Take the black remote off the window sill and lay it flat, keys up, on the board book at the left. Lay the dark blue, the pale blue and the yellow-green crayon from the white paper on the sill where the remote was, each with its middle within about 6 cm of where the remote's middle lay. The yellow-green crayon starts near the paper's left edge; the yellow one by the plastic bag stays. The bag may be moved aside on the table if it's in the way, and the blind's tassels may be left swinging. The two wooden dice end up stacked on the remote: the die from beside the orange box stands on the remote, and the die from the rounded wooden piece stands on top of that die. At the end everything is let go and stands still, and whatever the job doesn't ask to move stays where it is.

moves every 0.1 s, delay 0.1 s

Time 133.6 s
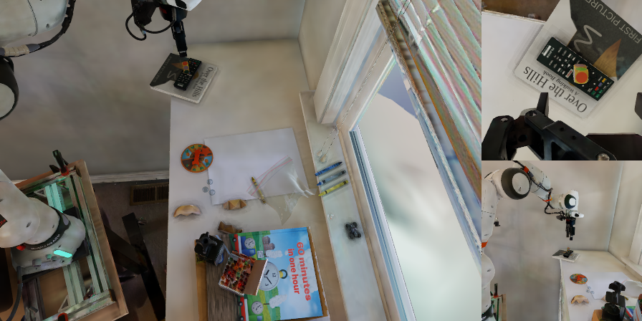C563 R458679439500600500476500597088e385602343

hold
hold
hold
hold
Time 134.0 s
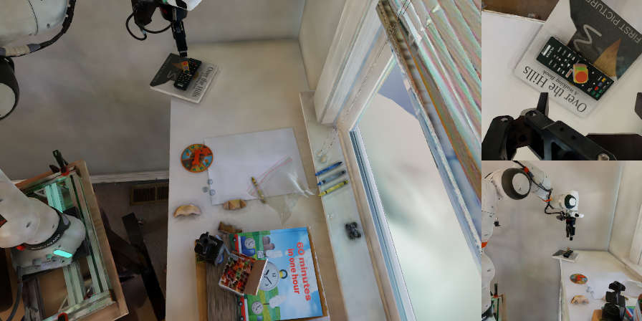C563 R458680439500600500476500597088e385603343

hold
hold
hold
hold
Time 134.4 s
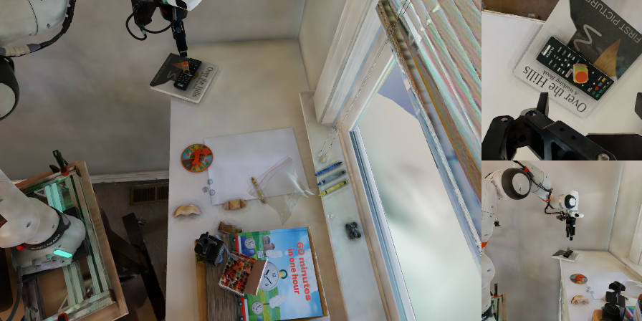C563 R458680439500600500476500597088e385603343

hold
hold
hold
hold
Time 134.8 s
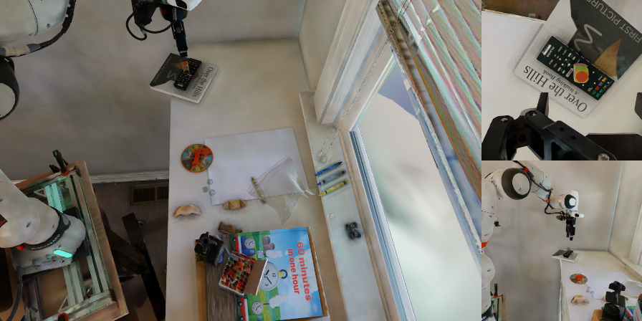C563 R458680439500600500475500597088e385603343

done
